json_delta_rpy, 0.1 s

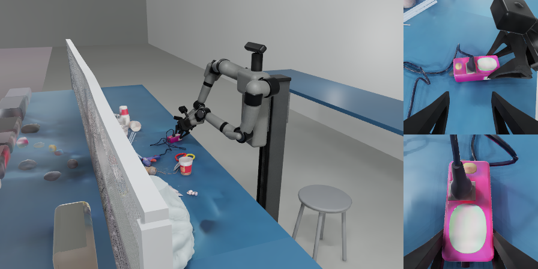R 295 -436 23, 63 30 -71, 42 -91 -1, 43. L 310 -327 121, 25 -79 -55, -95 -31 1, 45. Camera 938 1687 843, -33 -88 -34, -93 36 0

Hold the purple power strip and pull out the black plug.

{"right": {"position": {"x": -0.4, "y": 0.0, "z": 0.0}, "grip": 0.00}, "left": {"position": {"x": 0.3, "y": -3.8, "z": -2.6}}}
